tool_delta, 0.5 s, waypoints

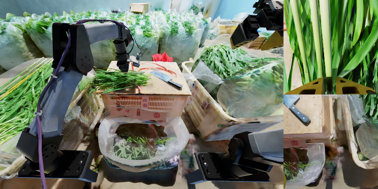R 356 106 343, 0 88 47, 100 2 -2, 93. L -101 333 566, 7 98 16, 1 16 -99, 7. Camera 801, 0 69 72, 100 -1 0

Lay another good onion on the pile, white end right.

R500500500 L505502514499500501516
